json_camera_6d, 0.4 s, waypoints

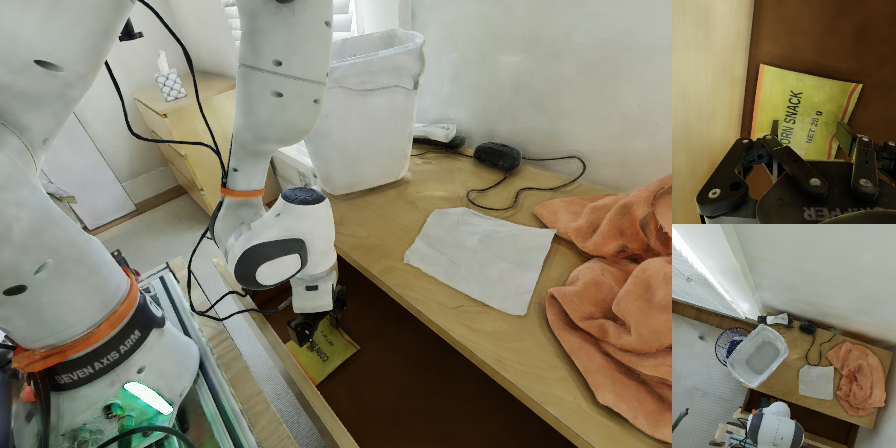R -29 237 697, 6 83 56, 69 -44 58, 69. Camera 423, -15 -78 -61
{"arm": {"position": [-0.029, 0.237, 0.697], "rotation": [-0.723, -0.350, 0.595, 0.688, -0.440, 0.577], "gripper": 0.069}}

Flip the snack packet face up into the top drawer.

{"arm": {"position": [-0.029, 0.234, 0.701], "rotation": [-0.729, -0.350, 0.588, 0.681, -0.447, 0.580], "gripper": 0.088}}
